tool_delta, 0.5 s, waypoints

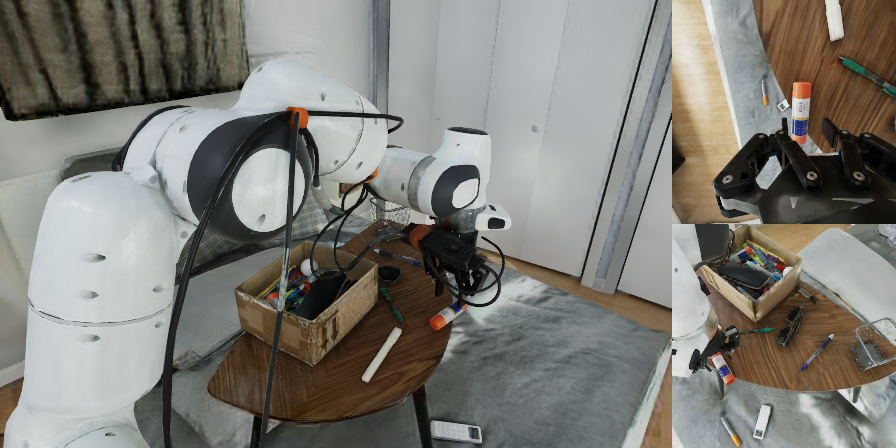R 212 527 680, -2 100 -2, -66 0 75, 50. Camera 583, -2 45 89, 100 5 0

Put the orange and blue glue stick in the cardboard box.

R500498538500498500499
